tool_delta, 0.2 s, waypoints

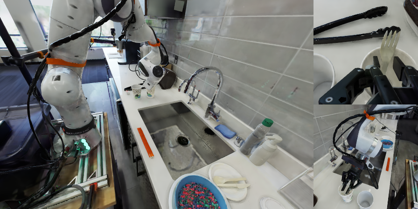R -33 452 956, -16 61 77, 98 1 20, 29. Camera 746, 3 57 82, 100 -5 0

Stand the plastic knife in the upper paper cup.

R513502451500500500501
